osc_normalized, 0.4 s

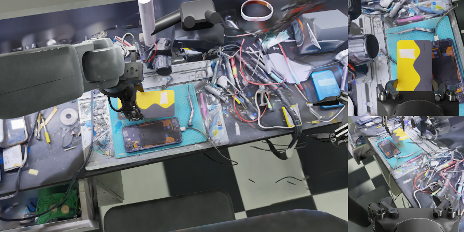R 322 -386 150, 28 63 -72, 87 -48 -9, 89. L 470 18 60, 4 -25 -97, -99 14 -8, 75. Camera 114 -9 958, 32 -6 -94, -17 -98 0

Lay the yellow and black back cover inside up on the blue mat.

[0.139, 0.466, 0.227, 0.168, 0.111, 0.589, -1.00, -0.218, -0.010, 0.296, -0.588, 0.090, 0.023, -0.44]
